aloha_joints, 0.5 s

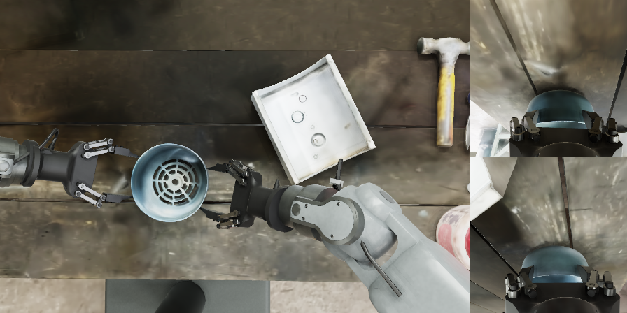R joints 40 17 -103 108 -125 4 34, 388 -135 60, 13 72 -69, -98 18 0, 72. L joints 131 64 -55 -94 105 21 -30, 410 -2 58, -12 -71 -69, 99 -17 0, 72. Camera 415 -213 804, 4 4 -100, 0 -100 -4
[2.292, 1.120, -0.967, -1.648, 1.826, 0.367, -0.517, 0.80, 0.695, 0.294, -1.801, 1.885, -2.187, 0.077, 0.588, 0.80]

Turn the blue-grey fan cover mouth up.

[2.286, 1.096, -0.964, -1.645, 1.835, 0.380, -0.540, 0.79, 0.726, 0.236, -1.803, 1.887, -2.211, 0.069, 0.652, 0.79]
